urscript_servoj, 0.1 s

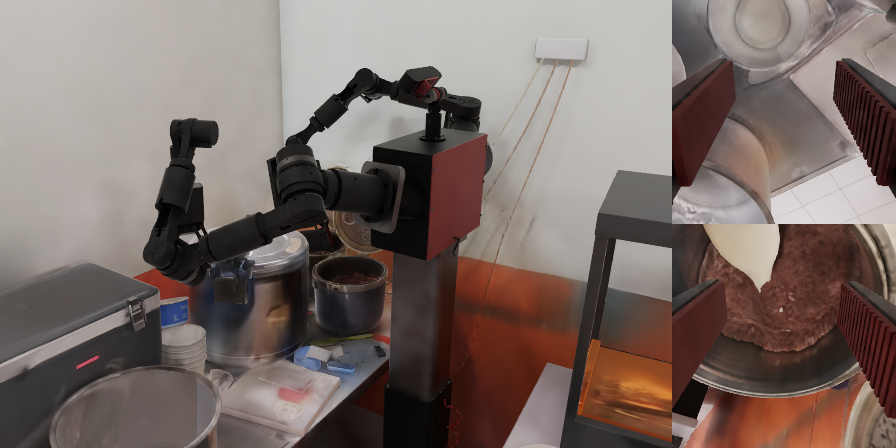R joints 12 74 127 58 -26 66 3, 378 -158 268, -32 -11 -94, 51 -86 -7, 58. L joints 39 56 -83 -107 -71 134 -34, 404 431 398, 2 -1 -100, -50 -87 0, 53. Camera -763 1386 1045, 55 -76 -34, -81 -59 0
servoj([0.2125, 1.2939, 2.2194, 1.0071, -0.4552, 1.1510, 0.0488]) # right
rq_move(84) # right
servoj([0.6720, 0.9772, -1.4549, -1.8753, -1.2318, 2.3317, -0.5961]) # left
rq_move(98) # left

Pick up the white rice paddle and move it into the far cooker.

servoj([0.2027, 1.3038, 2.2212, 1.0220, -0.4663, 1.1378, 0.0250]) # right
rq_move(78) # right
servoj([0.6275, 0.9246, -1.3996, -1.8598, -1.2869, 2.2867, -0.5347]) # left
rq_move(91) # left
